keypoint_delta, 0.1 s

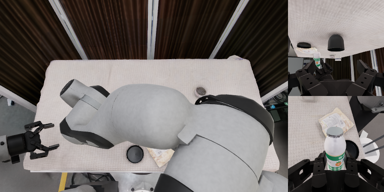R -69 769 169, 54 79 -28, -17 -22 -96, 35. L -368 742 153, 80 47 37, -41 0 91, 85. Camera 879, 1 91 41, 100 -1 0

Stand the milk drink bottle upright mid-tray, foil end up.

R498509480525461451531480519 L500500500498500504502500496
